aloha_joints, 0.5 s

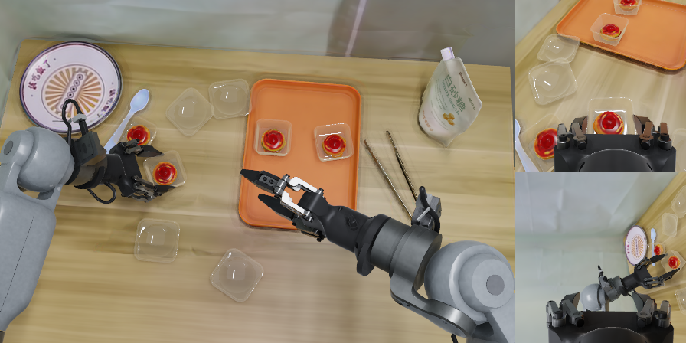R joints -64 40 22 129 149 -24 37, 406 -21 339, 43 84 -33, -15 -29 -94, 79. L joints 42 -63 -12 -78 19 24 67, 513 150 33, 24 -57 -79, -92 -40 0, 68. Camera 154 -38 1223, 30 2 -96, 5 -100 0
[0.728, -1.091, -0.209, -1.356, 0.331, 0.421, 1.177, 0.76, -1.110, 0.694, 0.384, 2.245, 2.603, -0.418, 0.650, 0.88]

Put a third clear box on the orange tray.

[0.724, -1.081, -0.213, -1.388, 0.331, 0.446, 1.193, 0.73, -1.107, 0.679, 0.374, 2.245, 2.604, -0.410, 0.638, 0.89]
